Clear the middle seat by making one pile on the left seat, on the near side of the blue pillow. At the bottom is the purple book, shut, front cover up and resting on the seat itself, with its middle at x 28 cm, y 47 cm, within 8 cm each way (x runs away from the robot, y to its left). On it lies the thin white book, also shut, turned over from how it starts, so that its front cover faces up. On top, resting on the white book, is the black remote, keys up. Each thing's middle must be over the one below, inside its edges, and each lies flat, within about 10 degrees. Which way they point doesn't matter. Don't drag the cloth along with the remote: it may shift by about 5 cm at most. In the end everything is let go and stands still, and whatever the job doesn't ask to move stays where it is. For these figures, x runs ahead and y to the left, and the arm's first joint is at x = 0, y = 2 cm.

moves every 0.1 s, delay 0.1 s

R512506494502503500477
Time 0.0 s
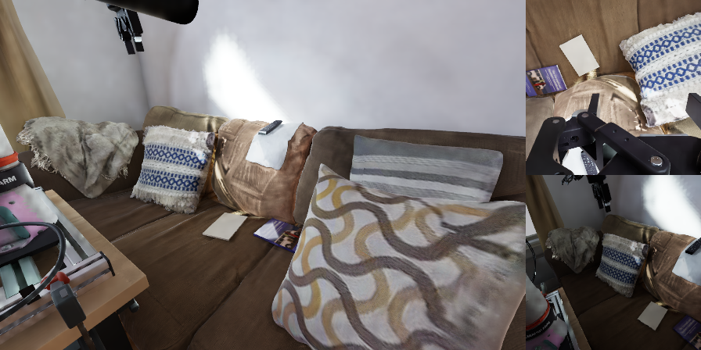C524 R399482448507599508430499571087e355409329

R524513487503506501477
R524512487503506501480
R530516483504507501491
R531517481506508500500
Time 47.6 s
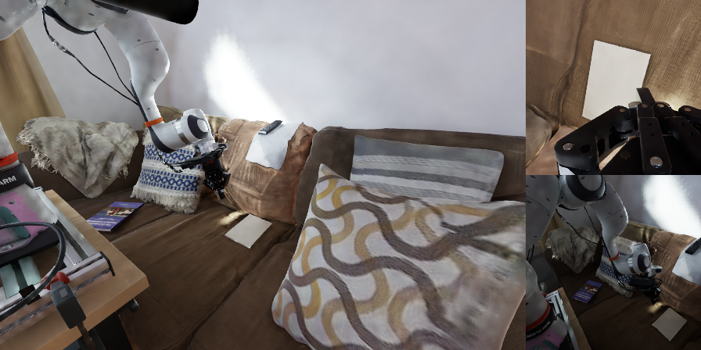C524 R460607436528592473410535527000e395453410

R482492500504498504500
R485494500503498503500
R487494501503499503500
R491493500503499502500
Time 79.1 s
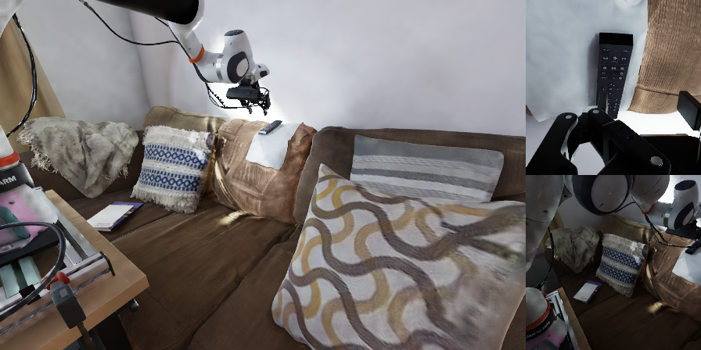C524 R497537508522583551411496545073e425446383

R517508505500504497500
R517508504500504497500
R517508504500504497500
R515507502500504498500
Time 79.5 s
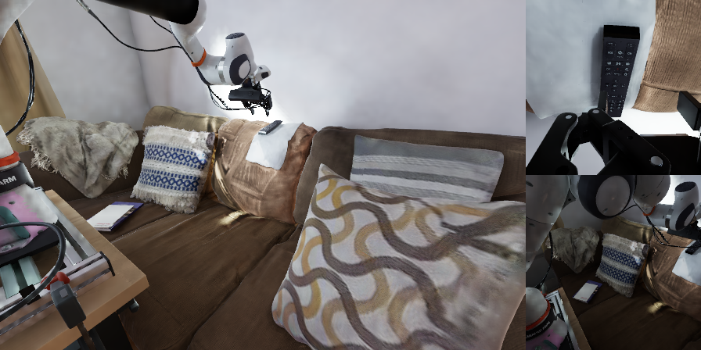C524 R499538510524583551411498546073e426449385

R513506500500503499500
R511505498500503499500
R510504497
R509504496
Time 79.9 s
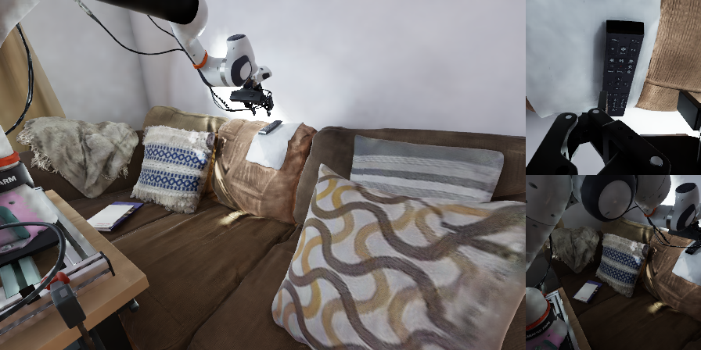C524 R500539511525582551411498546073e426450386

R508504496
R507504496
R505503498
R503502499
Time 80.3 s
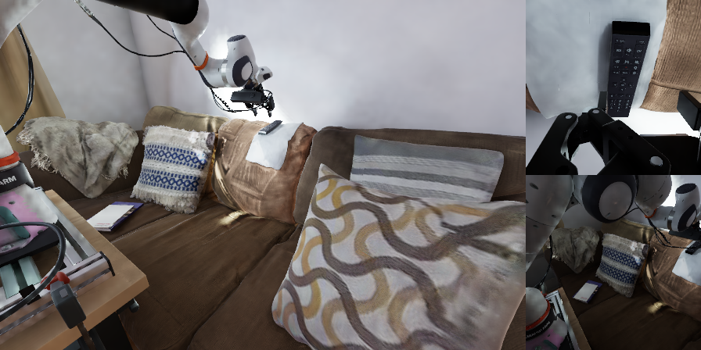C524 R502540510526582550412499548073e426451386

hold
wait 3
R505509504500501500500
R510519509500503500500
R515529515500505500495
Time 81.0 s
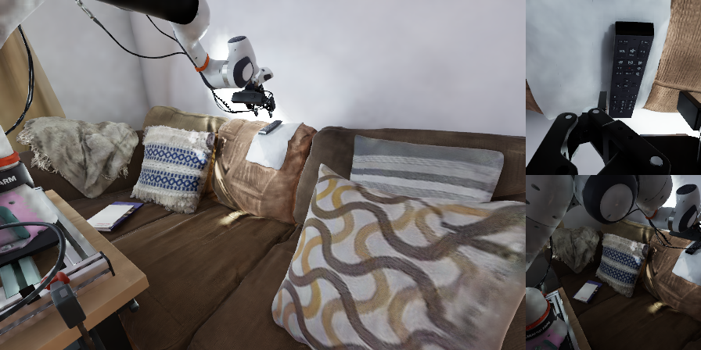C524 R504541510527582550413498549073e427454388

R518535520500505500495
R516534522501504499495
R514530522
R512522518
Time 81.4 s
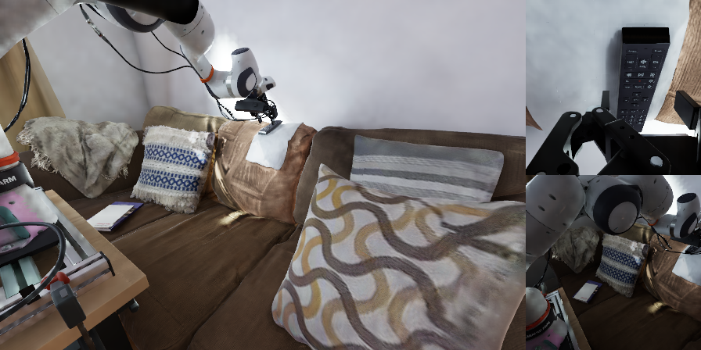C524 R507551515529582549415498553068e428462392

R511515514
R509509510
R507505507
R504503504498500500460
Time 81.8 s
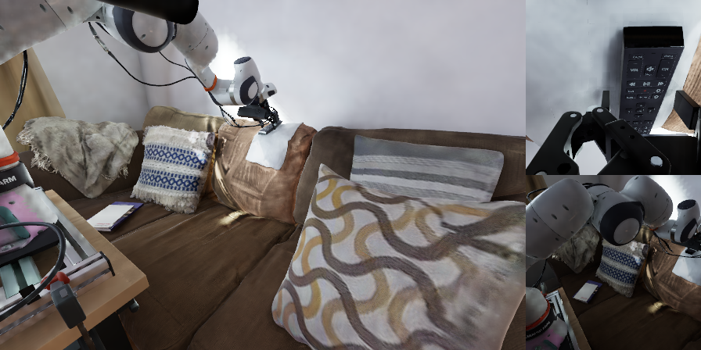C524 R509555518530581550416498554067e428469395

R502502502498500500460
R501501501498499501460
R501501500498499501460
R500501499498499501460
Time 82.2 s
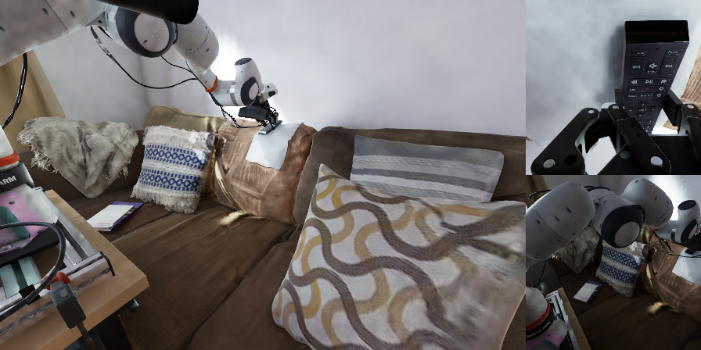C524 R510555519530581550416498554044e428471395

R500502499498499500460
R500502499499499500460
hold
hold
